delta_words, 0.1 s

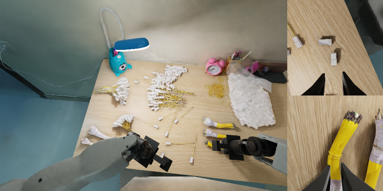R 379 739 87, -17 98 10, 7 -9 99, 15. L 33 679 53, 30 95 -6, -51 11 -85, 25. Base. Head 0 63. Camera 762, 0 89 45, 100 0 0

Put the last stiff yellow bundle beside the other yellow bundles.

R down 1 tipaway 0 open 14 L right 0 tipaway 0 open 1 B500500500
